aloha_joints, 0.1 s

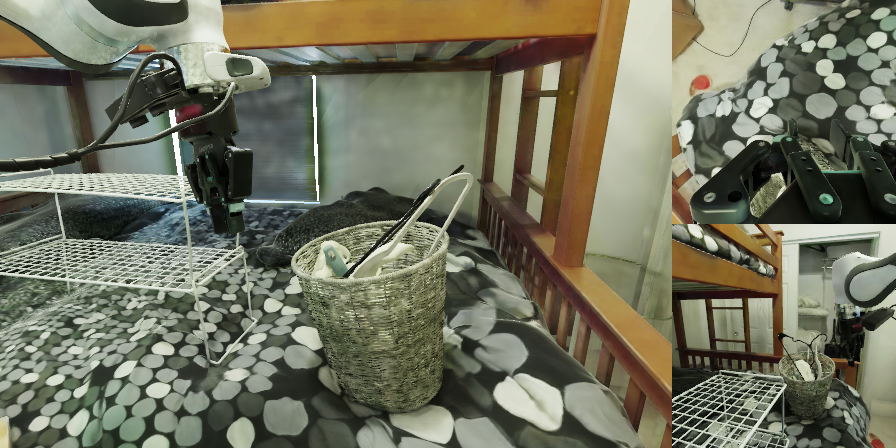R joints 0 -25 10 -139 -11 113 5, 412 23 365, 0 -25 -97, -14 96 -24, 36. Camera 219 -467 524, 58 76 -30, 79 -61 -1
[-0.006, -0.428, 0.180, -2.420, -0.193, 1.976, 0.085, 0.41]

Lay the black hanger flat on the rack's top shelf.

[-0.025, -0.344, 0.194, -2.320, -0.241, 2.007, 0.098, 0.40]
